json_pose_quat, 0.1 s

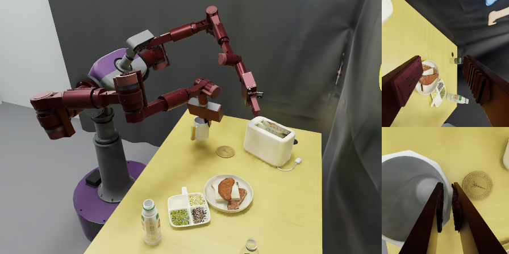R 566 138 158, 1 39 -92, 100 -4 -1, 8. L 798 126 298, 56 -68 -47, 8 -52 85, 46. Base. Camera 1003 -968 949, -36 74 -56, 90 43 0
{"right": {"position": [0.566, 0.138, 0.158], "rotation": [0.142, -0.708, -0.678, -0.140], "gripper": 0.008}, "left": {"position": [0.798, 0.126, 0.298], "rotation": [0.459, 0.837, 0.179, 0.237], "gripper": 0.046}, "base": [0.000, 0.000, 0.000]}

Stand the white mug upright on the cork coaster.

{"right": {"position": [0.611, 0.139, 0.157], "rotation": [0.129, -0.767, -0.610, -0.151], "gripper": 0.000}}
